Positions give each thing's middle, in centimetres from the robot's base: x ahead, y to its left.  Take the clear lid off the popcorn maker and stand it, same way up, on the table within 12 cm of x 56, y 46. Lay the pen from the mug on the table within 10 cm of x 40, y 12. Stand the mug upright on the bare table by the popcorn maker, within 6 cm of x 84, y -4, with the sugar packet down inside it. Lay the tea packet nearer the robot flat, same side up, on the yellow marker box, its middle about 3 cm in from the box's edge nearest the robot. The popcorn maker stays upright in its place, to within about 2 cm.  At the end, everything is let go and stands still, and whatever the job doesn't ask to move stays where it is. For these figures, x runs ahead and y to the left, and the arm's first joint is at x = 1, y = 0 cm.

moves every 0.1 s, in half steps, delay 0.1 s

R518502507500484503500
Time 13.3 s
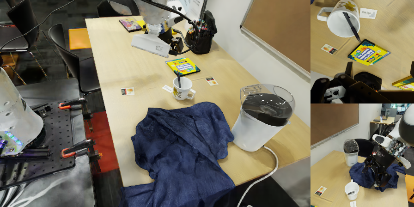C546 R520599419529585545413504549088e423474357

R535504514501468506500
R556512517501454508500
R574520517501448508500
R577534517501446508500
R576544518501446508500
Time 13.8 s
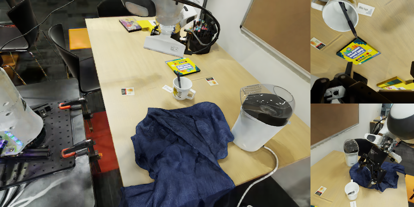C546 R526600422513585550404499526088e430477357

R566548521501444508487
R559548520501442508487
R554546519502442507477
R553544518502442507487
R553546515502440510477
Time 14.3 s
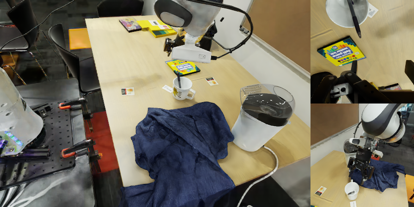C546 R533607425493585552400494496071e444486360

R551550514502440510485
R554554513502440510477
R554558513502442510483
R553562515504442508480
R554564516504442508488
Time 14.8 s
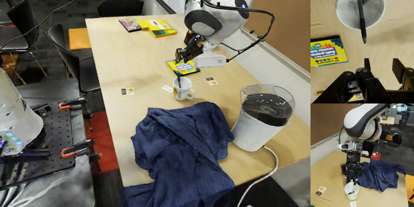C546 R539615427467584544410487458039e459503363

R544548513503458505489
R536532509503474503500
R526514506502486501500
R517500501502492501500
R511494499503494500500
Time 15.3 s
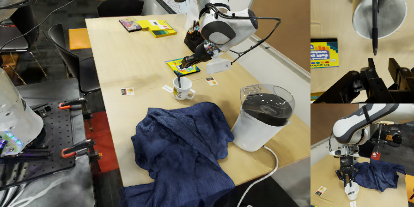C546 R543622429459582539418485444028e468518366

R508494496
R505498497
hold
hold
R497504500
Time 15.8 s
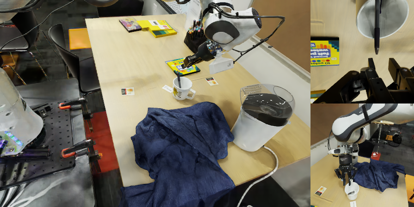C546 R545621428458582539419486442028e469520365

hold
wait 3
R493518502498502499500
R487536503497504500500
R481554508496506499500
R480564509497508497500
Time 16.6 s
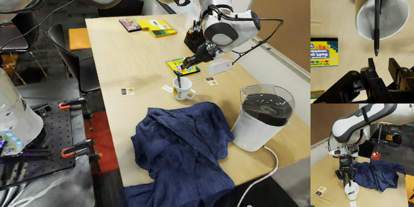C546 R543624428457582538420485443028e469521365

R480562512497508497500
R484544510497508497500
R485532511500506497500
R489524514500506497500
R489522514500506497500
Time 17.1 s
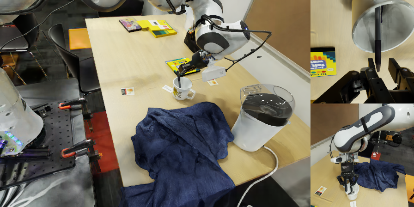C546 R541633430458582538419484444028e469523367

R489522514500506497500
R491520511500506497500
R493520512501506498500
R493520512501506498500
R491520514503506497500
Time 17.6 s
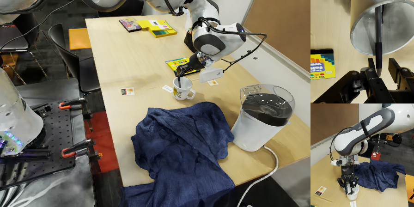C546 R539635431458583537419484444028e469523367

R494518513503506497500
R495512512503506497500
R497508510
R498506509503504497493
R498504509501504498493
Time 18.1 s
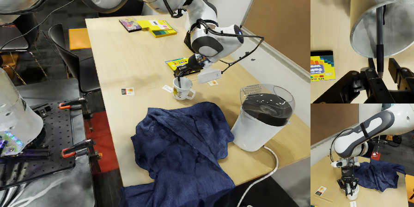C546 R539637431458583537419484444027e469524368

R498504509501504498495
R498504506
hold
hold
R499498494
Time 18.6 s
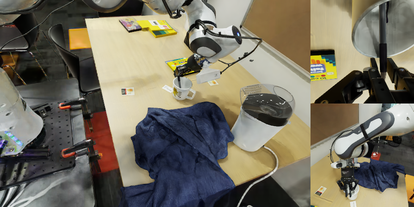C546 R538638433459583539418485446021e469524368

R499496494
R500494497
R498494496
R498496496500500500479
R497496497500500500479
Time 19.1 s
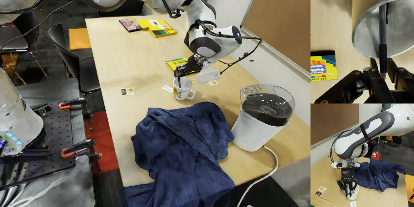C546 R539638432459583539417485446019e468523368

R498498499500500500482
R498500499500500500490
R499500502500500500490
R500500503500500500490
hold
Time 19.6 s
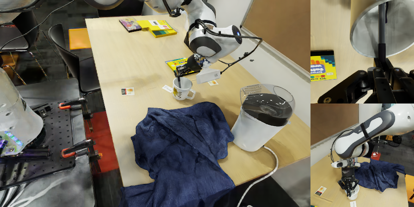C546 R538637432459583539417485446010e468522368

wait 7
R498478509
R494456516
R490426528
R482404534
R474390535
R469386531
R465398523498502506490
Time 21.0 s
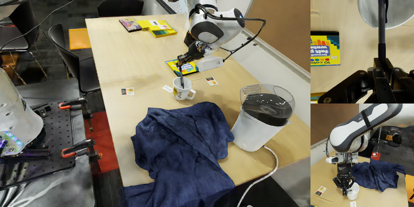C546 R538624439461583539417488445010e465516369

R463412516498502506490
R453448497492500501490
R444476483485498496490
R422514456477496487490
R407540437471496479490
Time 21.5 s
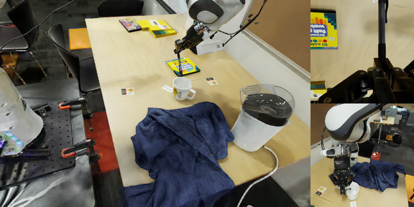C546 R532612442463585537418489444010e457505370

R386556419464494471490
R370562406460492467490
R361560398460490464490
R358556396461490463490
R359554394461490463490
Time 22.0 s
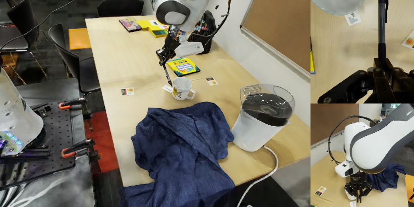C546 R513626429480597515419493441010e444492373

R362552397462490461490
R365552399462490461490
R369552405465490461490
R373552411466490462490
R377552417468492463490
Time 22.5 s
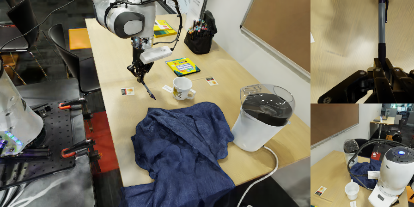C546 R488639411504599489423496436010e427484377

R395554432471492466490
R416556444474494468490
R452562463483496476490
R484568479490498484490
R512564489495500488490
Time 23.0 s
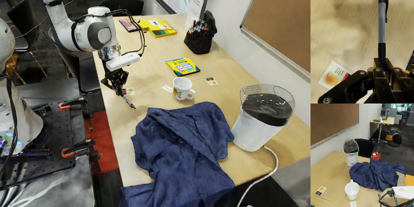C546 R468649401520595476426498432010e414487389

R525556495496502492490
R527546502498502493490
R525540510
R523536516
R521532515
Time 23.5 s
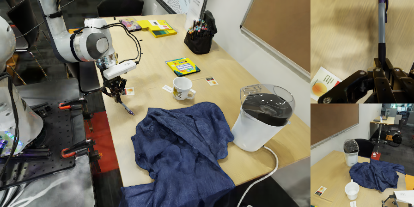C546 R469656398522594475427499432010e412493397

R520526514
R520520514
R520516514
R517514514
R517512514501504498522
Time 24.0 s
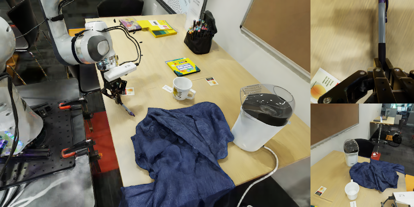C546 R469657398523594475427499432010e413495399

R517512514501504498522
R517512511501502498522
R511508506498502499513
R506506502
hold
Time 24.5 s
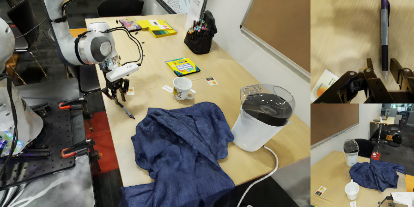C546 R472659400523594475426500433033e414497400

hold
R497496497
R497496497
R497496497
R497496497
R497496497
R498494499
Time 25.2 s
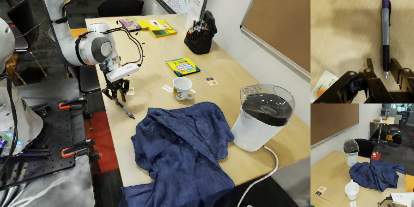C546 R472659400523594474426500433033e414498400

R497494500
R499494502
R499494502
R499496502
R499496502
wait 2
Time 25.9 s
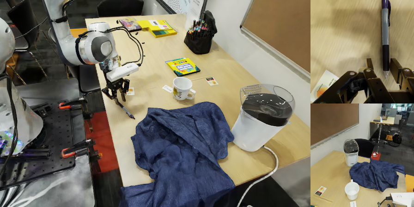C546 R472659400523594474425500433033e414497399

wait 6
R500478497
R500456497
R501442506502496501500
R499434514502494501500
R499450523502478501508
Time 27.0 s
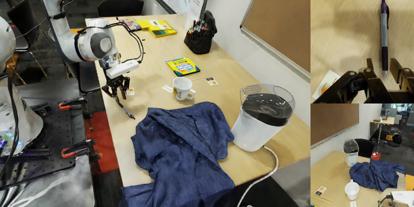C546 R472653401524593474426500433033e412494397

R501466530500464503508
R503486534500454503514
R508500540500450503507
R514510545502446501513
R518514551503446500507
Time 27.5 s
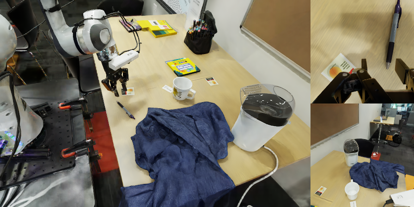C546 R472649407528594480444499417049e410490394

R524520553501444498513
R527524556503444497507
R528526557503444497513
R530528558501442496507
R529528560500442497513
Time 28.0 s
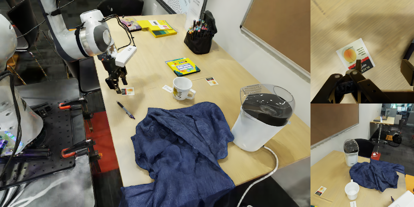C546 R473650415532594491474500403070e409493397

R529528560500442497507
R524524546500458497506
R521520531501474498500
R518518520501486498500
R514514514501490498500
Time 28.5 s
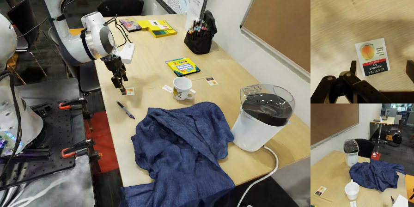C546 R475652421534594497495499400077e409497401

R513514513503492500500
R511512512503492500500
R511512509503494500500
R509510505
R506506502
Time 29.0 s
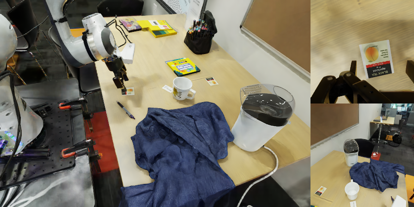C546 R476653422534594499499500400077e409499402

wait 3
R497498500
R497498500
R497498500
R497498500
R497498500
R497498500
R497498500
R503508500
R508518499
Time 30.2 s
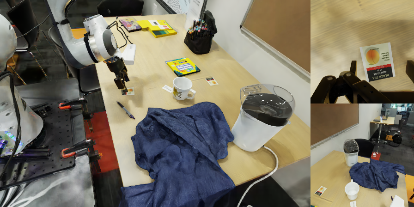C546 R477654422534594500499500400077e410501403

R516526500
R521534499
R518532500
R517534498
R513534500
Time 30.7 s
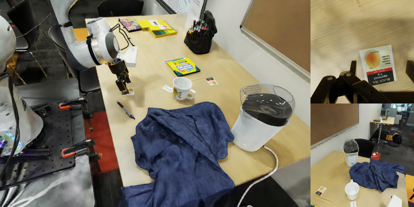C546 R479657422533594500499500400077e413503405

R512530502
R510530500
R509530502
R507528501
R507520501
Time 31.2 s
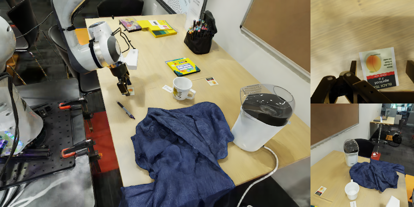C546 R480660422533594500500500400077e414506406

R507512501
R507508501500504497493
R507508501500504497493
R506508499500504497489
R506508499500504497495
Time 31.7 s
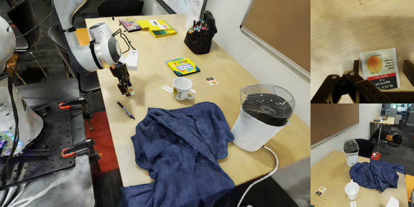C546 R480661422533594500500500400069e414507407

R504508498500504497492
R503510500
R502508501500502497495
R500506503
R499506502498498499494
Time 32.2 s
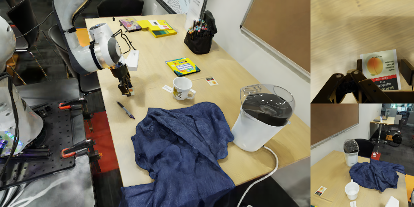C546 R481661422534594500498500400060e414508407

R499508502
R497508500500498500460
R497508500500498500460
R497508500500498500460
R497508500500498500460
